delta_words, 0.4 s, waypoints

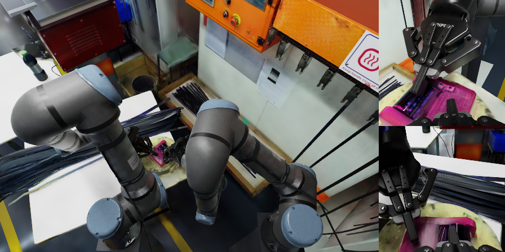R -123 979 509, -65 49 58, 67 1 74, 0. L -167 985 481, 83 50 -25, -29 0 -96, 1. Camera 1084, 0 84 54, 100 1 0

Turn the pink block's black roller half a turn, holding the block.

R right 15 down 4 away 15 tipright 1 close 1 L right 0 close 1
